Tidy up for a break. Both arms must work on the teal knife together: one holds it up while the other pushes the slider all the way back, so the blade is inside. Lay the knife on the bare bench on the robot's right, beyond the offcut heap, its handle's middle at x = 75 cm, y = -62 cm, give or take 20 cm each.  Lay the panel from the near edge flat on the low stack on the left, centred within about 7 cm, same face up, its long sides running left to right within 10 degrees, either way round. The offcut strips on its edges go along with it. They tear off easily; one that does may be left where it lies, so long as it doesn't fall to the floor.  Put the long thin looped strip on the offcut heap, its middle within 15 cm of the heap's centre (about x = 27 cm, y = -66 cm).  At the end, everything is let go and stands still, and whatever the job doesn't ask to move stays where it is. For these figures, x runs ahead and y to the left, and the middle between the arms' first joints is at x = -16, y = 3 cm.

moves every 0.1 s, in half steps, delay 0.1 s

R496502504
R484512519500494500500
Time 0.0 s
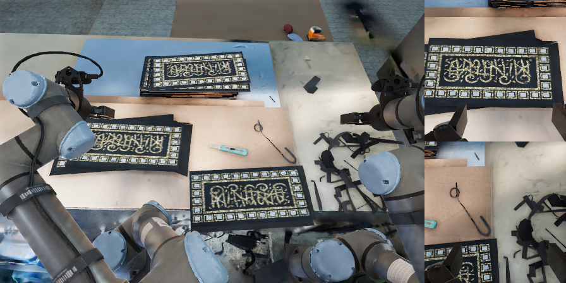C558 R622658370501586551600500498088 L417664376503589546600497499088

R466526541497486501500
R446544564496476503500
R430558582496472503500
R418574593498466504500
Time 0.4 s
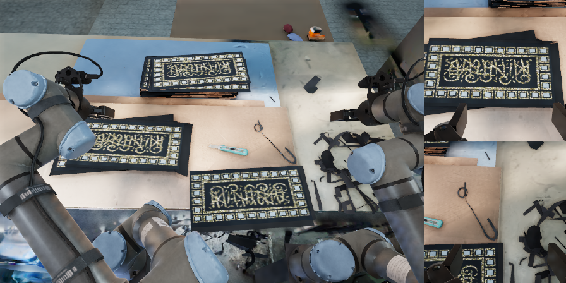C558 R614664381494587550600501510088 L417664376503589546600497499088

R405590600497460505500
R396606602497454505500
R388622599499452506500
R386634591501448507500
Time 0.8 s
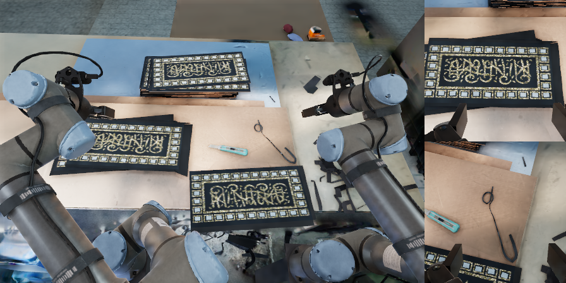C558 R596682399478587545593504536088 L417664376503589546600497499088

R385644579504446509500
R389650565506446510500
R393654549508446511500
R397654531508446511500
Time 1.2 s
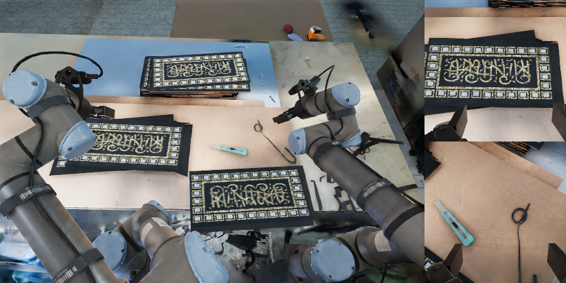C558 R573712412457583536572508569088 L417664376503589546600497499088

R404652513510446512500
R415646496512450513500
R426636483513452513500
R436624472513456513500
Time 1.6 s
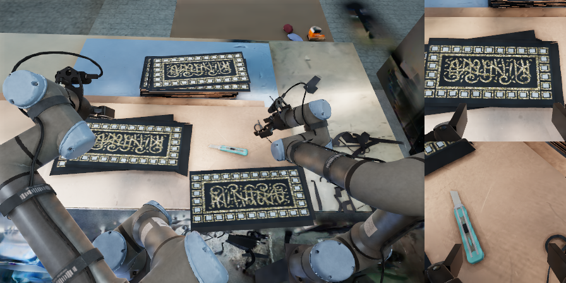C558 R559735412442577527550507586088 L417664376503589546600497499088

R446612464513460513500
R455596460512466513500
R464580460512470513500
R471562463509476509500
